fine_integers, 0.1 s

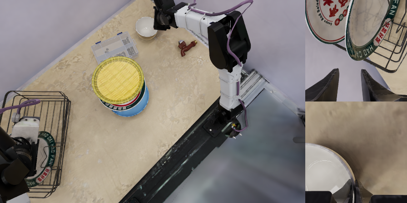R 533 -405 50, 58 -27 -77, -63 -75 -22, 5. L 365 338 249, 47 37 -80, -53 -61 -59, 29. Camera 139 -1 767, 18 -16 -97, -69 -72 -1
53308,-40530,5019,27100,-11024,10613,520,36505,33767,24876,-23735,9432,-4323,2876

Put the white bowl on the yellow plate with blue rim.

53245,-40468,7008,27049,-11151,10676,0,36497,33770,24894,-23734,9429,-4329,2888
